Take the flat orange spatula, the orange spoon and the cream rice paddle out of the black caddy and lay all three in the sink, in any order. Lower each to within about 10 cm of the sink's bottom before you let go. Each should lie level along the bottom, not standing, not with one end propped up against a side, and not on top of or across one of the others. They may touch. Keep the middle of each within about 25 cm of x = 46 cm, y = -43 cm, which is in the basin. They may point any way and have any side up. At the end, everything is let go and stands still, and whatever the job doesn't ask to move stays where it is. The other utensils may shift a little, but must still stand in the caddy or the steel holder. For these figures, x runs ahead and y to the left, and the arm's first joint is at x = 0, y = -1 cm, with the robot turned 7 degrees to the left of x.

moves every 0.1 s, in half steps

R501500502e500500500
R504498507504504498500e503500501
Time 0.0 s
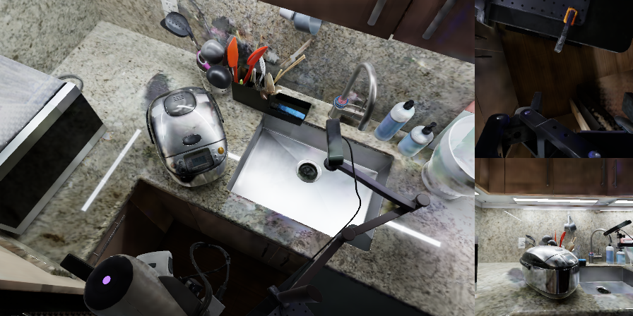C565 R471688237512598484436495423084e555584181

R508494516509508495500e506500503
R515490528514514492500e511502503
R522484541519520490500e517502507
R525476550526526489500e523504508
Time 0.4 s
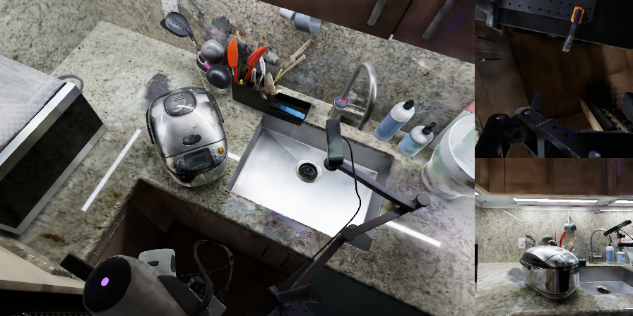C565 R473688240515598487432500426084e555584182

R527468558530530489500e530504509
R529460566536534490500e535506511
R531454572540538490500e540508511
R535450579544542493500e542508514
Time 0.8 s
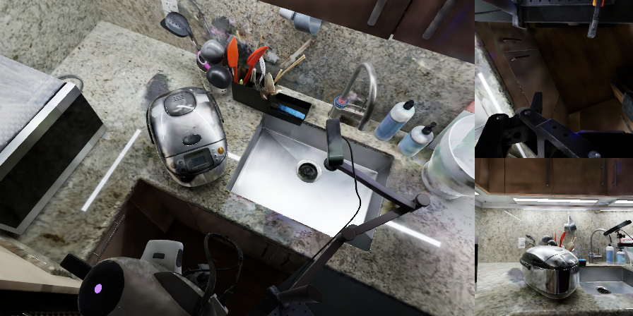C565 R478684251520598502421518441084e559584184

R537446582547544495500e544510515
R537442587548546497500e545510517
R536438589550548501500e544512519
R534434590552550504500e544512522
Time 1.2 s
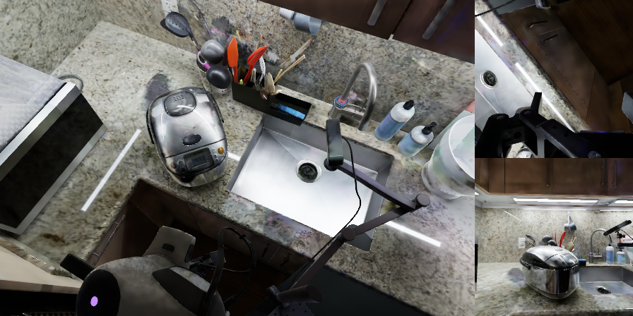C565 R483677264524595521411530466084e564585186

R534432590554550508500e543512525
R533430591553550510500e544512527
R530430591553548515500e543512529
R526430588552546517500e539514531
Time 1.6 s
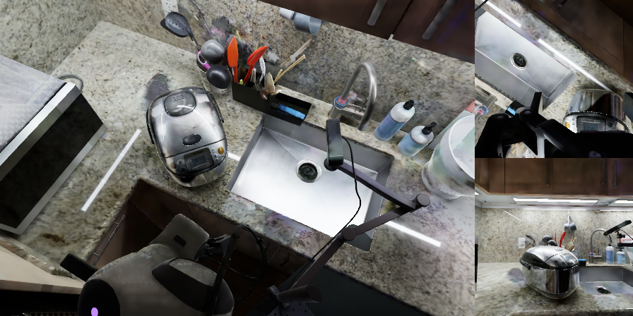C565 R486669277527588538405532494084e568586189

R524432584552544520500e539514531
R522434579550540521500e537514530
R519436574545536521500e534514530
R517440566542534523500e531512529
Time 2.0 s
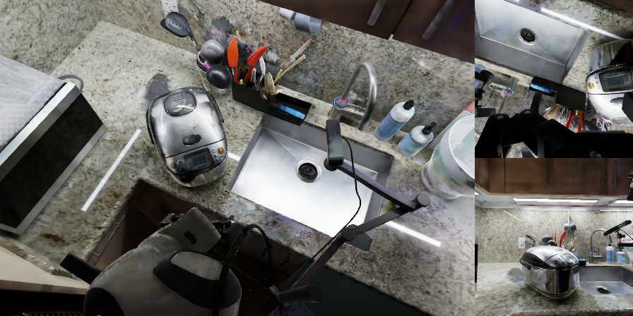C565 R489661289528579554404520520084e572588193

R515444558537530523500e528512528
R512450552534526521500e525512525
R510458544527520517500e521510523
R509466534521516514500e518508520
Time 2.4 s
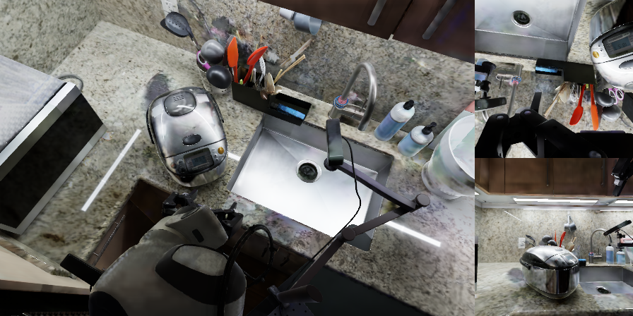C565 R491654298528571564407504535084e575589196

R508474523515510510500e516508517
R506480515510508506500e511506512
R505484509506504503500
R504488507
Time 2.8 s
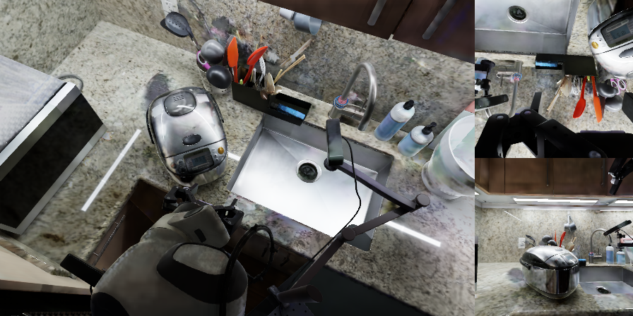C565 R491653299527569566408500538084e576589196

R505488504
R505490504
R505490504
R502494504
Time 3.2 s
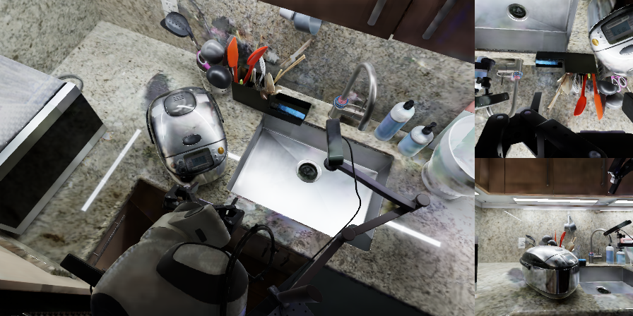C565 R492651300528569567408499539084e577590197

R501496502
hold
hold
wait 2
R500504530504502498500
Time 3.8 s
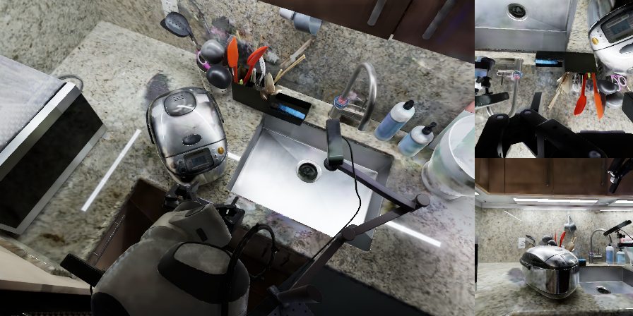C565 R492651300528569567408499539084e577590198

R500508559505502497500
R497512567505502497500
R490516584505502497460
R486518593506502494460
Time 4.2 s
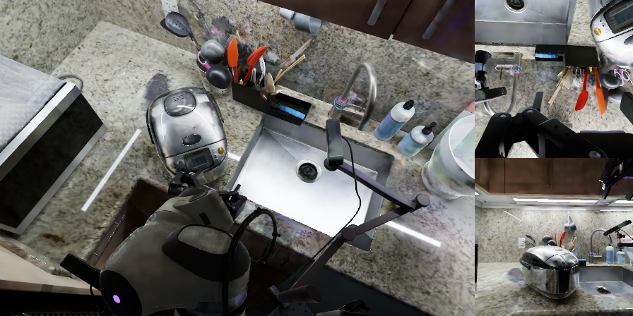C565 R493651307529567569408499540081e575589199

R485518603508504494460
R486516580506502494464
R485514583507502496474
R483514588509502495484
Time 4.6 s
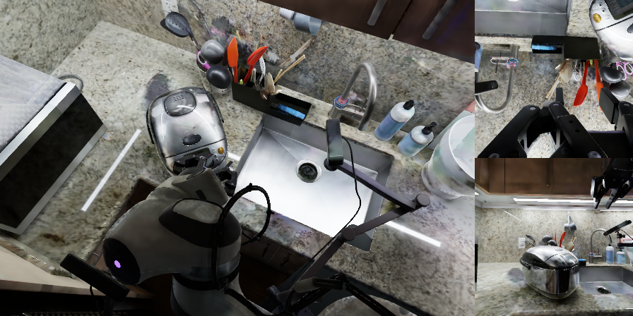C565 R493653319532564570409500541041e566585203

R486516602509502495494
R489514581507502496500
R489516585507502496500
R487516591509502495500
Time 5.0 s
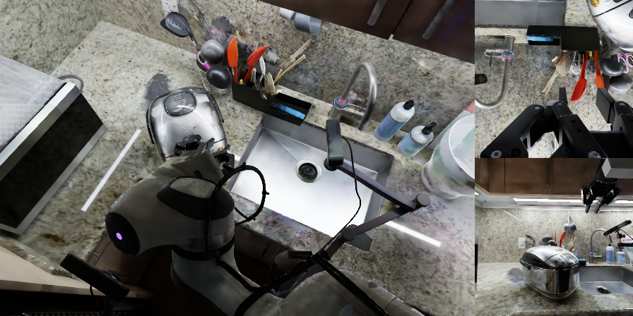C565 R492654331534560572410500543035e556583207

R487516604509502495500
R490516584507502496500
R490516587509502495500
R486516593509502495500
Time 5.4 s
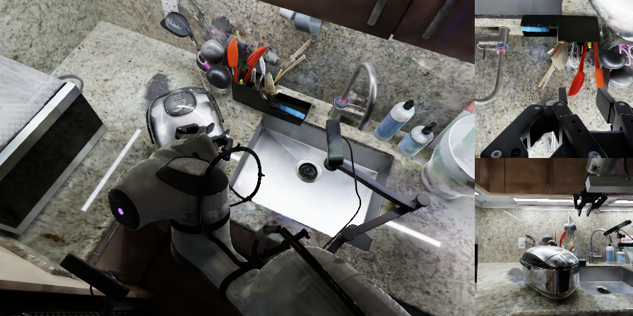C565 R492655342536557574410500544035e545582211

R487518604511502494500
R489516585509502495500
R489518590508502494500
R487520595509502495500
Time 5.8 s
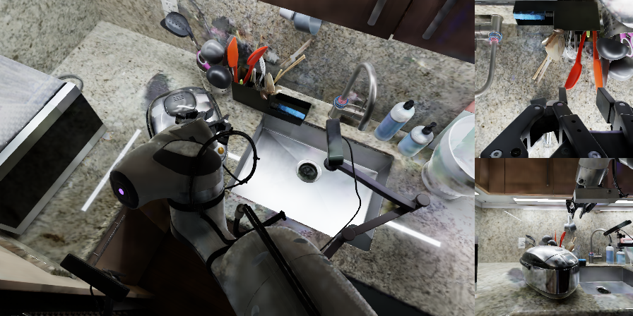C565 R491656353539552576411500545035e533583215

R487522607509502495500
R490524584
R488528588504502498500
R486530593504502498500
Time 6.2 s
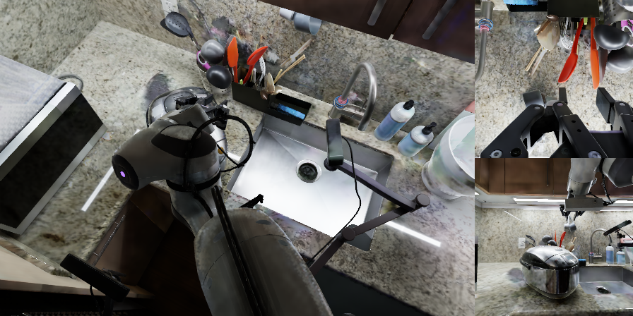C565 R490656365541547578411501546035e522586220

R486528605506502499500
R491528586
R492530591504502498500
R492534595504502498500
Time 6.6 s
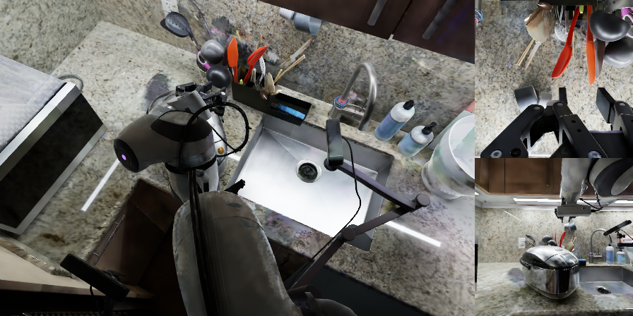C565 R490657375542544579412501547035e513590225

R491534607505504497500
R492532588
R493538590
R494540587499500498500
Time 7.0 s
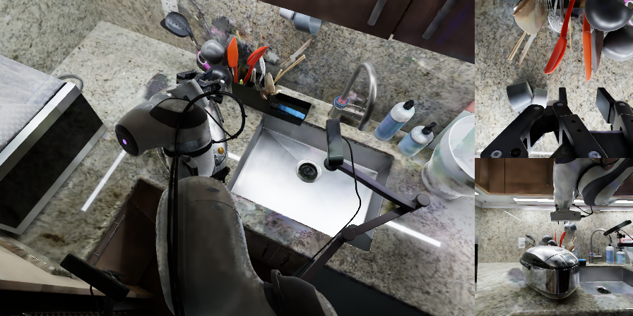C565 R489658386545539580413500550035e505597232

R497538588499498498500
R500538581499498498500
R500536564
R501536554
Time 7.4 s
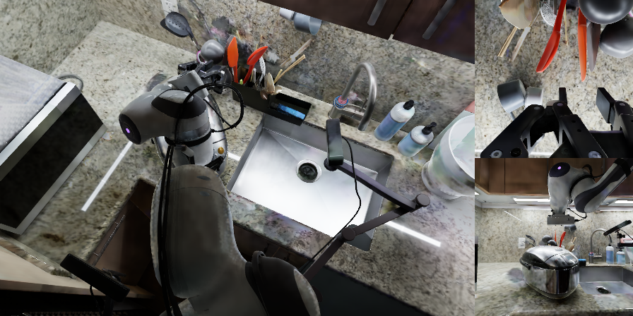C565 R489659396547536581414499550035e500604239

R503536548496498500500
R506536545494496501500
R506536542494496501500
R506538537492496502500
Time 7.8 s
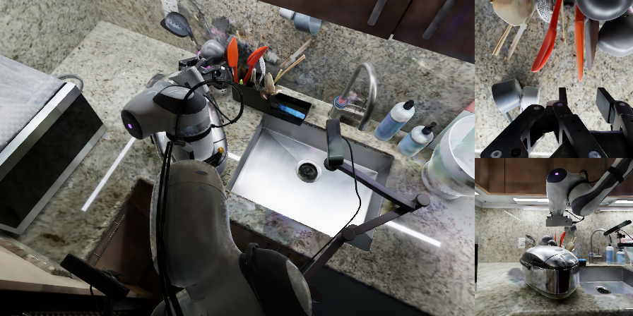C565 R489660400547535581414499550035e499607242

R508538536492498502500
R507538535492498502500
R506538533492498502500
R506536528492496502500
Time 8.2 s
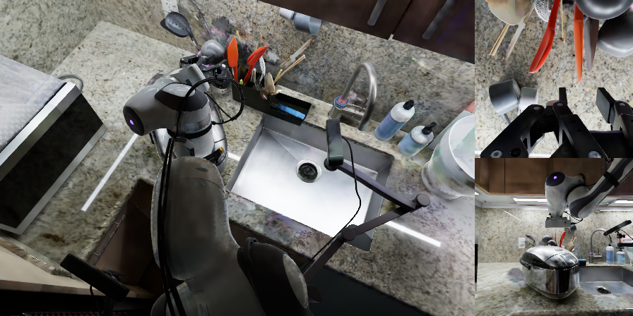C565 R490661403547534581414499551035e498609244

R505534522492496502500
R505534518492496502500
R506532515492496502500
R506532515490496503500
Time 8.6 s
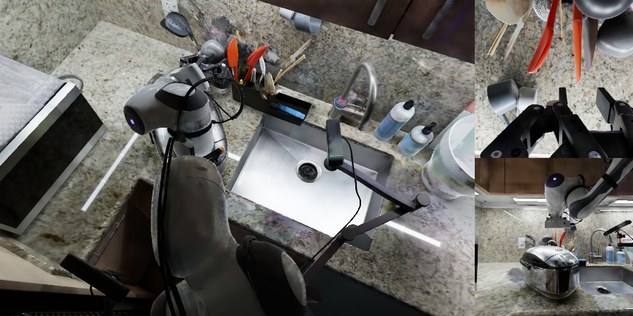C565 R490661403547534581414499550035e498610245

R508532514490496503500
R507528512492498502500
R505518509
R500510504
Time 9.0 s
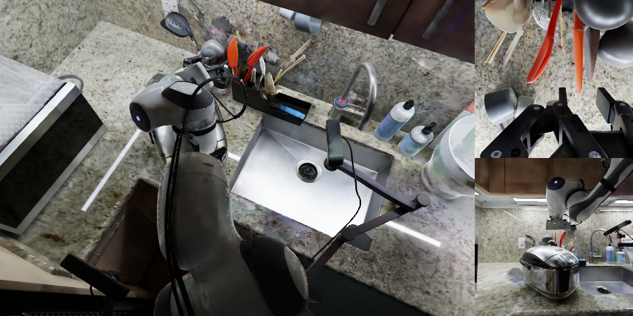C565 R491665405546537580413500550035e499611247

R496502500
R496498497
R499496498
R503498496
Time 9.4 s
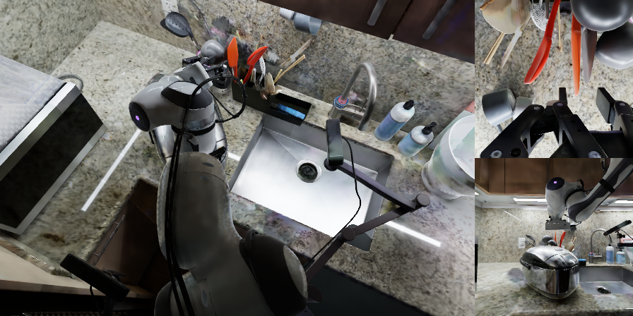C565 R490665406546538581413500549035e499612247

R503498496
R503500496
R513508516
R521518534
R530530557
R535538574
R532540582
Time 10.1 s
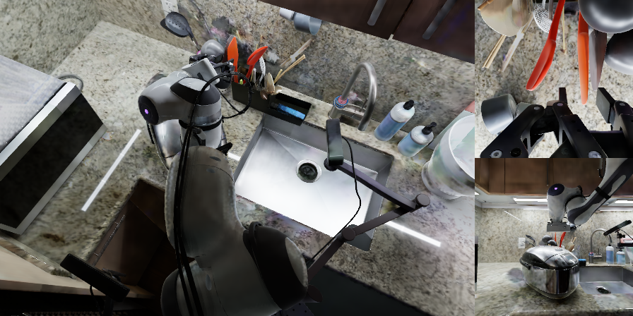C565 R496669411547539579414500550035e500616252

R531538583
R521530573
R513524563
R504516550
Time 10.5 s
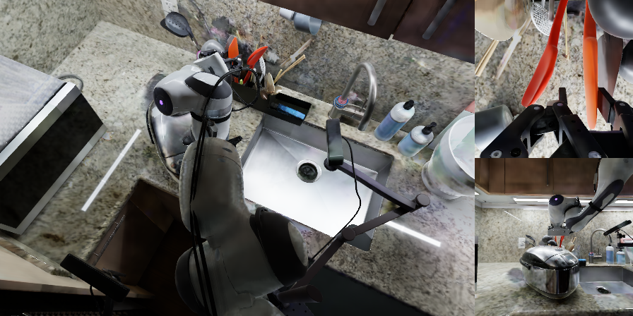C565 R501674420547539579414501551035e503624259

R500512538
R496504527504496500466
R494500519503496501466
R493496513502498499469
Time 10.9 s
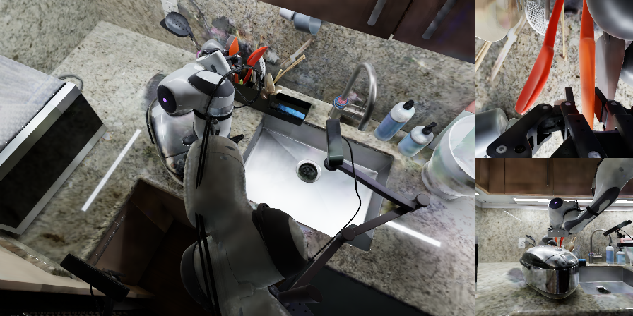C565 R501675424546538580413500550017e504628262

R493496508502498499479
R495496507502498499489
R497498506500500500492
R505490504499498503492
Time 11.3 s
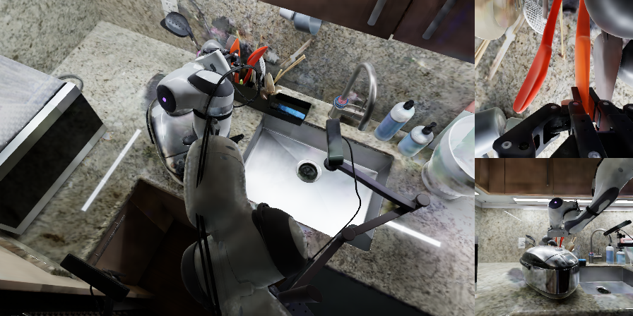C565 R501675424546538580413500549008e504628262

R512482505497498504492
R513458502
R507436501
R501408493
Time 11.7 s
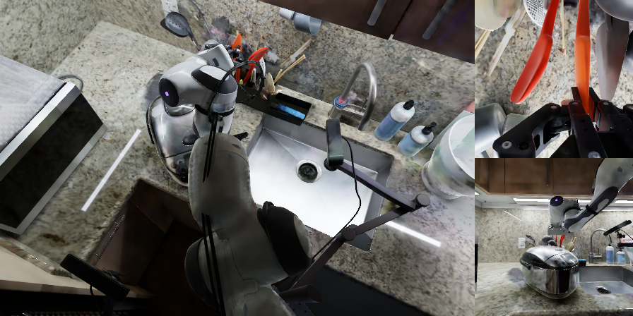C565 R502670426545539581413500549008e506627263

R498388488
R500378482
R502374478
R501380477498504501492
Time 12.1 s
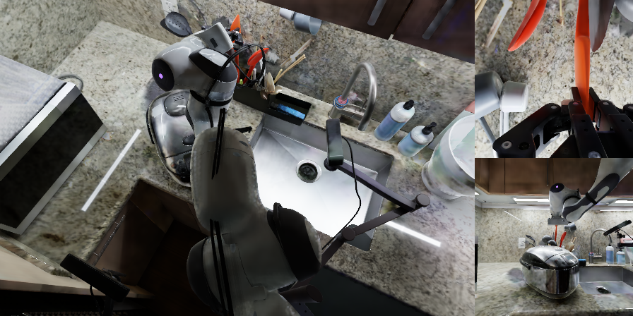C565 R501653425544538581412499548008e508622261

R503390476
R505428479
R505462484
R505490488
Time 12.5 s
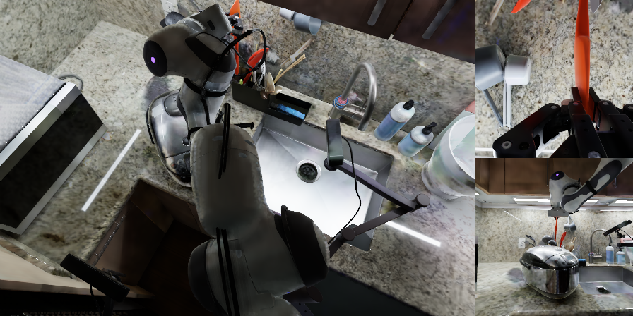C565 R501641424544538581412499548008e509619259

R505500488
R503502489
R503500489
R503498489
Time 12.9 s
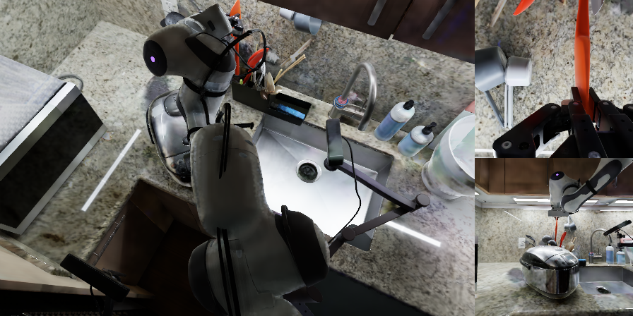C565 R502642423545539581413499549008e509619259

R502496492
R502496492
R502498495
R502500495
